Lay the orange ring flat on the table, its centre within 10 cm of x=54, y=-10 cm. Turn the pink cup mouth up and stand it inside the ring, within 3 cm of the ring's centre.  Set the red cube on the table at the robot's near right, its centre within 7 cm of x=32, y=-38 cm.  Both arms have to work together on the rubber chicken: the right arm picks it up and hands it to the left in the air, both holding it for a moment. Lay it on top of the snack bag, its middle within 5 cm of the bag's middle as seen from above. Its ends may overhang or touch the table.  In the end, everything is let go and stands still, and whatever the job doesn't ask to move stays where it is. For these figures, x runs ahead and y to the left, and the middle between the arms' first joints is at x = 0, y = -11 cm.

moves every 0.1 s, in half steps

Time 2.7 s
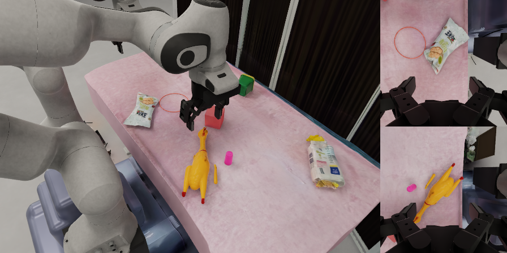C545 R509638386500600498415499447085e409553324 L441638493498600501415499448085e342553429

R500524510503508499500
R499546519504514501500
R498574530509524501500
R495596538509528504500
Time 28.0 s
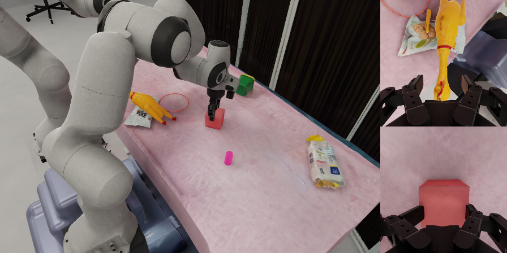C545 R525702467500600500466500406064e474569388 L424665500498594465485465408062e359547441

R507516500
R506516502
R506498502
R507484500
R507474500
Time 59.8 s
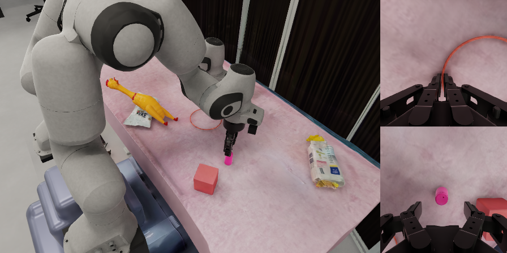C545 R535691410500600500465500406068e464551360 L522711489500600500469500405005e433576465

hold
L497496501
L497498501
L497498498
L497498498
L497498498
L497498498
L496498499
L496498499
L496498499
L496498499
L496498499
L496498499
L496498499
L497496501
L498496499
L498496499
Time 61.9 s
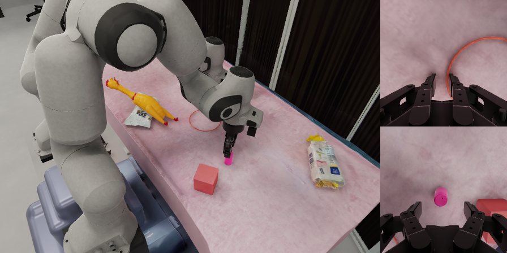C545 R535694410500600500465500406068e465552362 L522709490500600500469501405022e432575465

R507568507 L496422502
R509558508 L489404502
R510548510 L482396505
R512532511 L461406514
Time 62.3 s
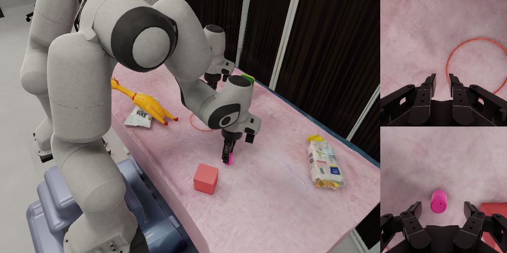C545 R534702409499600499465499406068e470555365 L523696490501600501469501405022e427569464

R512522511 L443420526
R514514512 L427432535
R514512512 L417442542
R514512512 L413446545498504503500
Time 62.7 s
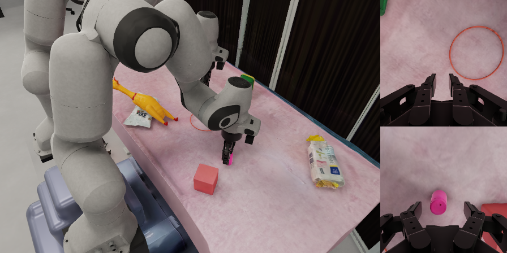C545 R535702409500600499465499406068e470555365 L514686496501600501471502404022e418562463

R514512512 L414448543498506503500
R512512511 L436462529496506502500
R509510508500500500460 L439460526496506502500
R505508506500500500460 L436460526496504502500
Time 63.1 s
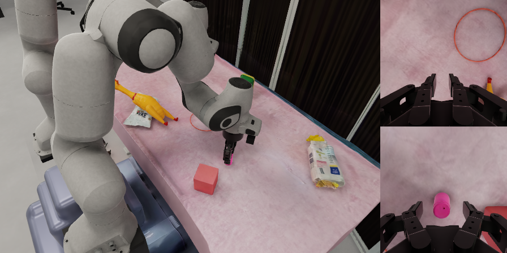C545 R536704411500600500465500406060e472556366 L505680502501600502470502405022e410556463

R502504504500500500460 L430454532496504502500
R499500502500500500460 L444462525496504502500
R497482501500500500460 L447462524496504502500
R498464499500500500463 L448464522496504502500
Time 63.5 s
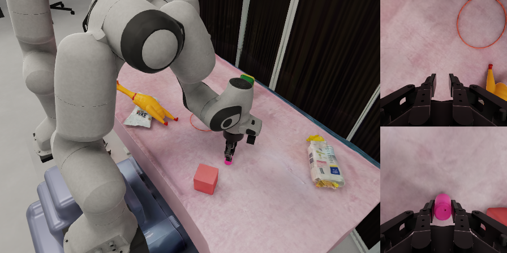C545 R537704411500600500465500406026e472557367 L496674507500600502471502404022e403553462

R497448498500500500473 L461474514496506502500
R493436495499500502475 L474482509496506499500
R488432492499500502475 L487490501496506499500
R487436491498500503475 L494496498494504501500
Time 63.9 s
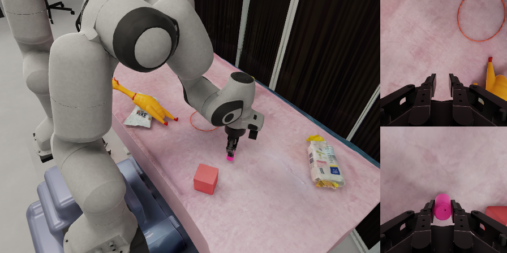C545 R538698412501600501465501406026e470555365 L492672508500600502470502405022e399551461

R486444488
R485460487
R485466487
R483470486 L504498498
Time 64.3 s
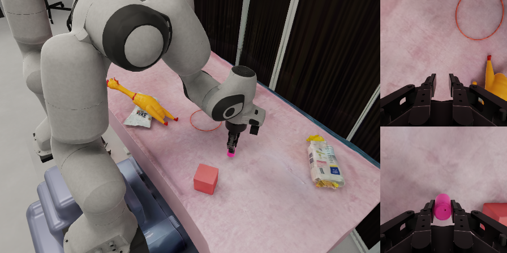C545 R538694413501600501465501406026e467553363 L492672508500600500469500405022e399551461

R483468486 L506496499
R485464487 L506496499
R485464487 L506498499
R485468487 L504500501
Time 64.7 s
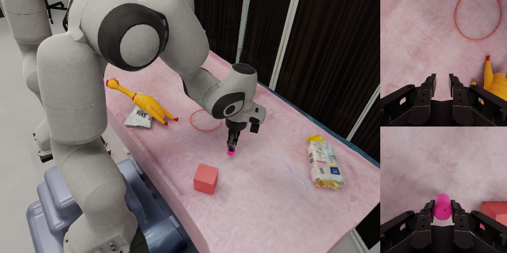C545 R538692413501600501465501406026e466552362 L492671508500600499469499405022e399551461

R485474487
R485480487
R485484487
R485484487
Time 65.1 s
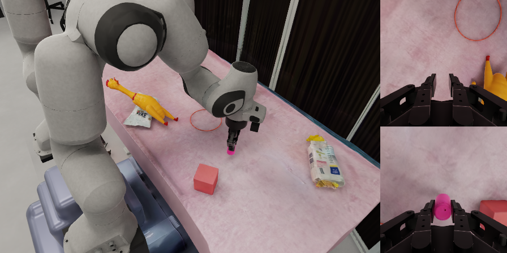C545 R537690412500600500465500406026e465552361 L492671508500600499469499405022e399551461

R486486488
R490488490
R493494493
R496500492
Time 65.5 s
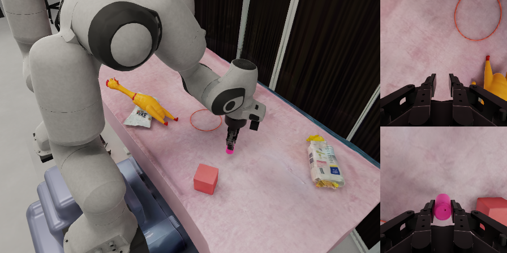C545 R536688411499600500465500406026e463551360 L492671508500600499469499405022e399551461

R497504493
R499504497
hold
hold
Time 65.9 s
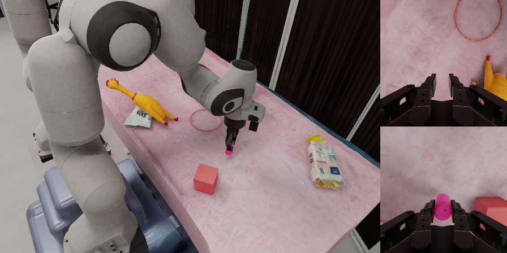C545 R536689411499600499465499406026e463551360 L492672508500600499469499405022e400551461

R503500502
R503500502
R503500502
R503500502
R503500502
R503500502
R503500502
R503500502
R503500502
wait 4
R499490509513494502490
R495480518527488504490
R489470526540482506490
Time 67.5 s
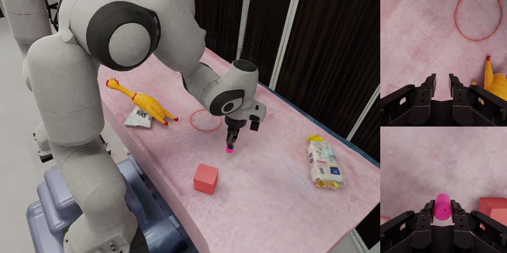C545 R536687413499600506467505406026e462551359 L492672508500600499469499405022e400552461

R483464527547478506490
R481462528550476505490 L506500487492506487500
R479462527551474504490 L513498475483510476500
R477464530551474504490 L517498465476516464507
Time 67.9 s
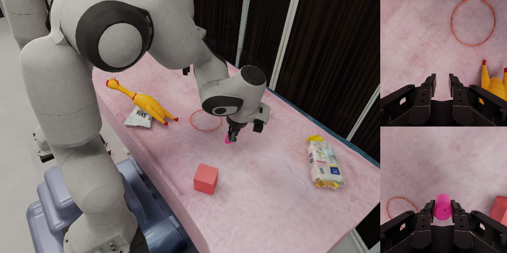C545 R536683418495595530476528407026e460550357 L495672505506600493467495406023e399551461

R473466535550472505490 L511498464474518457507
R469466542551472506490 L505496465475518456509
R470466547551472506490 L503492463475520456500
R474464555554472506490 L502490462475520456508
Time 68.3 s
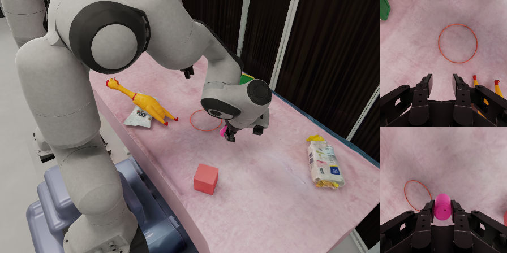C545 R532679423487586549486548413026e459549355 L498672500526593475458487410034e398551462

R479464558554472506490 L505490462476520454500
R483464564557474505490 L504490459475520456507
R488470567557474505490 L504490456474520457500
R491476569557476505490 L505490455472520456507
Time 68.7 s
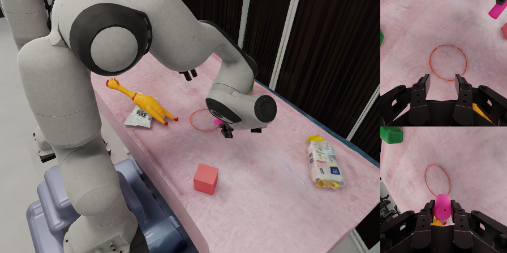C545 R527674430477571566494567426026e461550355 L501671494543580459448485416041e398551463

R493482570557476505490 L508492457472520456500
R495484574558476504490 L510498458472520456507
R495486574560476505490 L511500459472520456500
R498486574560478505490 L513502460470520455507
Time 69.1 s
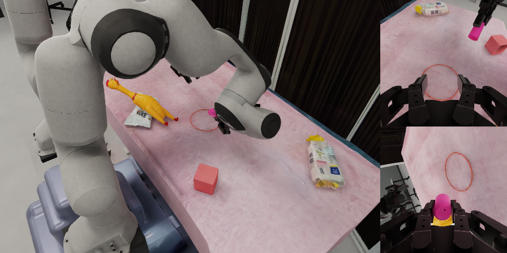C545 R523672438465552578499583444026e468553357 L503669487555561443437485424049e399553466

R502486572560478505490 L515502461470520455500
R502486572561480503490 L518500464470520455507
R503484573561480503490 L519500465470520455500
R503482573563480504490 L522500464470518455507
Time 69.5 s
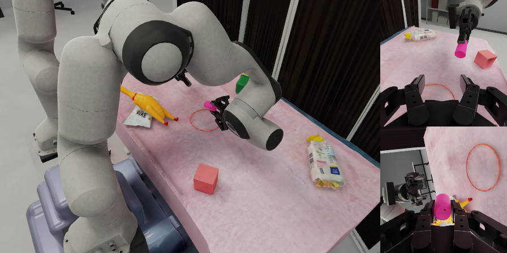C545 R520670446454532583501594465026e479559361 L504669481560538430427489432057e404557473

R503482573563480504490 L525500464469518454500
R504482571563482504490 L525500464469518454507
R507482568561484506490 L525502464467518456500
R512484552548492504490 L530502460471514461505
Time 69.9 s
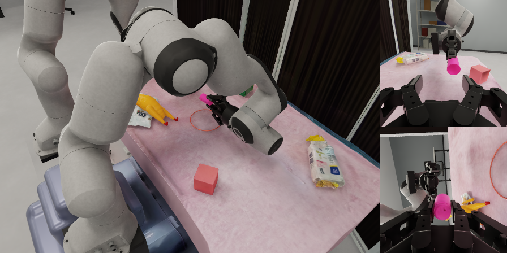C545 R517669453444511582500599487026e489567365 L507668474559514420420495440064e411564481

R521486536535498502490 L532502457477512467500
R525484524524502500490 L536502455484508477500
R525478517520504499490 L534498458490506486500
R521474515518506498490 L528494463496502492500
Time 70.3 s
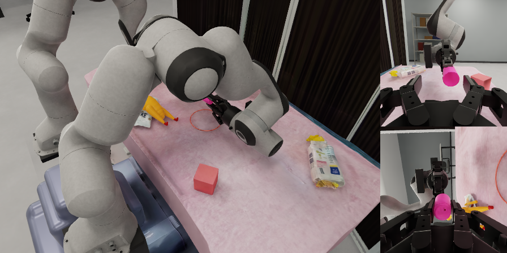C545 R517670456442506581500600493026e493571366 L512669468556502417417499444066e417570485

R518476513517506500490 L522492469
R513484509514504500490 L518494474
R508494506510504500490 L511498481
R504500505 L510502482
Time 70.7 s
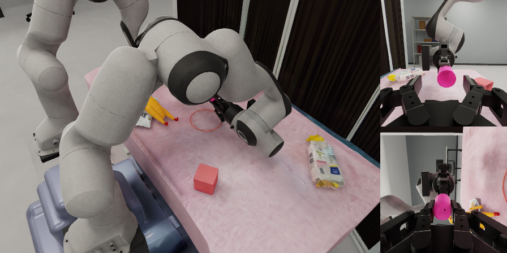C545 R519667457444501583500600499026e494572365 L515668464556499417417499444066e418570484

R501502503 L511504484
L513506482
L514506480
L513508482
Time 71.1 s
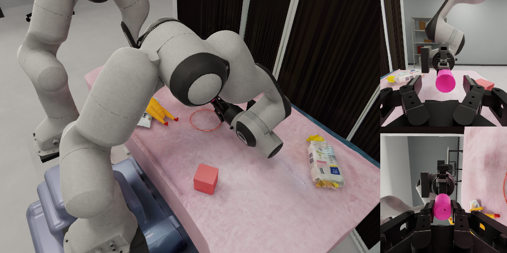C545 R519668457444500583500600501026e495572365 L516667462556499417417499444066e418570484

L509508487
L507508490
L505508493503500499460
L503508495503500499460
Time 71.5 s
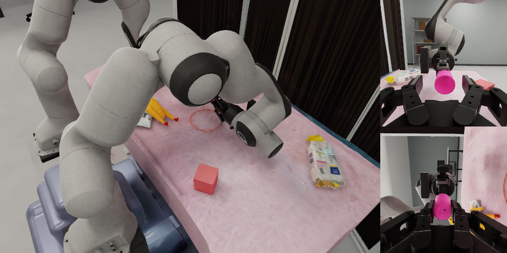C545 R520668457444500583500600501026e495572365 L516667462556499417417499444059e418570483

L503508495503500499460
L503508495503500499460
L503508495503500499460
L503506499503500499463
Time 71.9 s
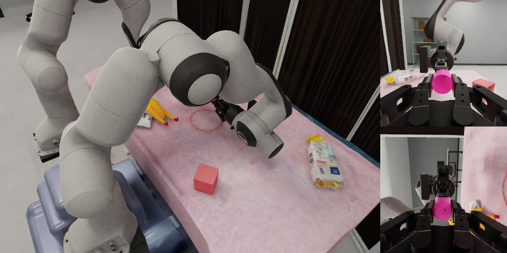C545 R520668457445500583500600501026e495572365 L517668461556499417417499444029e418570483

R493498500 L502506501503500499471
R490498500 L501506503502500501472
R490500500 L501506503502500501472
R490500500 L501506503
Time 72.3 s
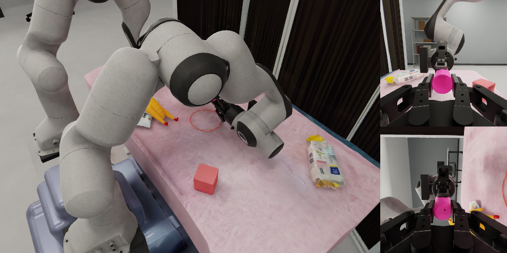C545 R521668457445500583500600501026e495572365 L517668461556499417417500444028e418570483

R490498500 L501506503
R490498500 L501504503
R490498500 L501504503
R490500500 L501504503
R490500500 L501504503
R490500500 L501504503
R490500500 L501504503
R490498500 L501504503
R490498500 L501506503
R490500500 L501504503
R490500500 L501504503
R490500500499496502537 L501504503
R490500500499496502537 L501504503
R490498500499496502537 L501506503
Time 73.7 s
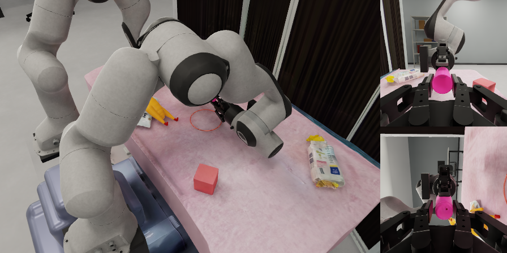C545 R519667458444499583500600501038e495572365 L517668461556500417417500444028e418570483

R496500499497498501528
R505502493497500501519
R508502491498502499510 L496498499
R511502491 L496496499
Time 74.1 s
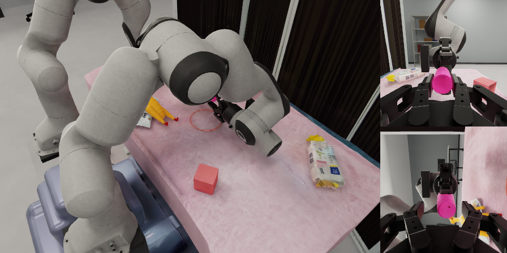C545 R518667458443499582499600500062e494572366 L517669461556500417417500444028e419571484

R510502492 L496496499
R509502494 L496498499
R505502496 L496498499
L497498498
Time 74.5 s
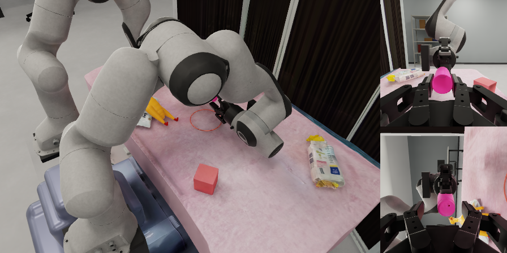C545 R520667457444499583500600500062e495572365 L517669461556500417417500444028e418571484

L497498498
L497498498
L496496499
R515502479 L497496501
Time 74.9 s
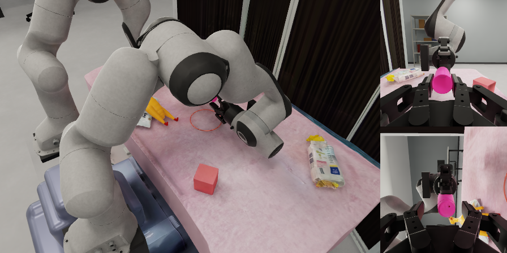C545 R520667457444500583500600500062e495572365 L517669461556501417417500444028e418571484

R531502456 L497496501
R541496444496502502500 L498496499
R547490440493506503500 L498496499
R536484455484514506500 L501506503512498511490
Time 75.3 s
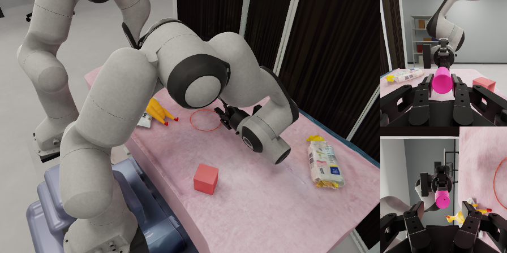C545 R525668449446503584500600496062e494571362 L517669461556500417417500444028e418570483

R523482470473520508500 L500516507524494521490
R510484482463526508500 L502524511536492532490
R505484489457532509500 L499524509542492538490
R505482493457536509500 L495522507545492541490
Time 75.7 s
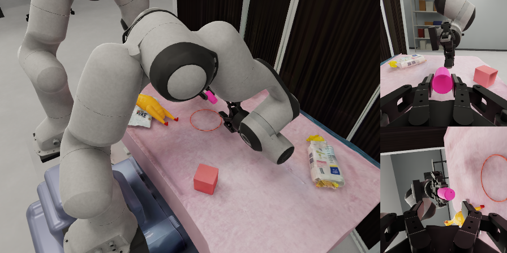C545 R529668445455517588495597478062e487564359 L518673463556519420418498442028e416567480

R503480492457538509500 L491524506545490541490
R503482492457538509500 L489526509545488541490
R503484492457538509500 L488528511545488541490
R505486493457538509500 L486528513545488541490
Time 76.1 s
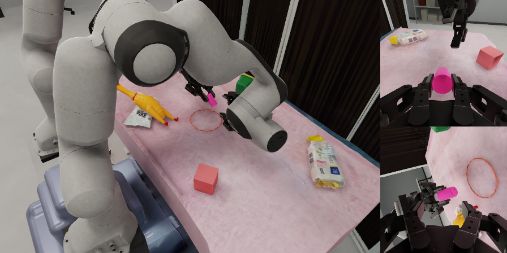C545 R530667443469537587486589457062e474555358 L519677464552547429421495439028e414561472

R505486493457538509500 L485528514545488541490
R505488493459538510500 L487528515543488540490
R505490493459536510500 L489528516544488538490
R503492492459536510500 L489530519544486538490
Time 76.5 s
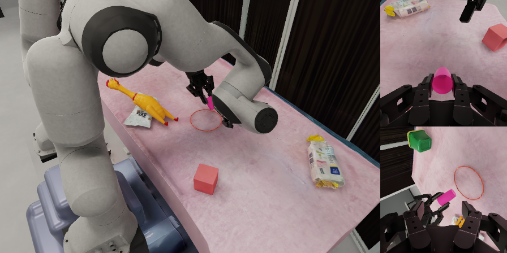C545 R532666441483556581473577442062e463550356 L518682466543570443424494436028e413559465

R501496491457534509500 L489532519544486538490
R501498491457532509500 L491532520543486537490
R500500493456532511500 L492532522544486535490
R501502491456532511500 L495532521544486535490
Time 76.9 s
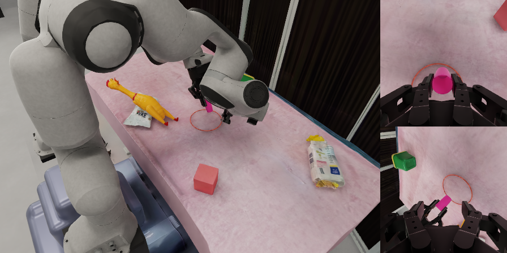C545 R534666438493573568459560431062e456548355 L517687469528588462427494432028e414559460

R503506492456534511500 L498532520544486535490
R503508492457534509500 L504532519543486532490
R503510492457534509500 L509534518543486532490
R503512492459534510500 L512534518544486531490
